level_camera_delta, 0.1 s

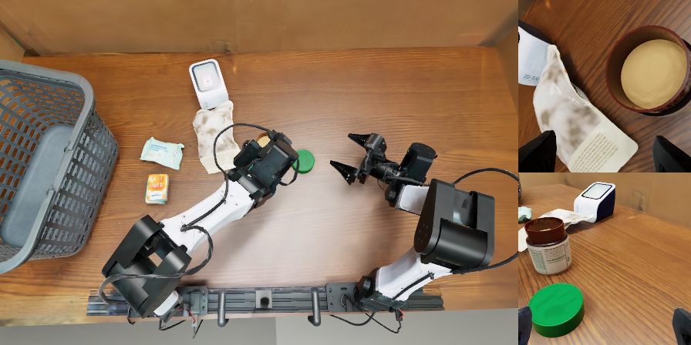R 225 808 325, -80 18 56, 58 2 82, 91. L -15 791 314, -13 67 73, 72 57 -40, 56. Camera 902, 0 95 31, 100 0 0

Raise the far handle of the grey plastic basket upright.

R500500500500500500501 L435435536516488523499
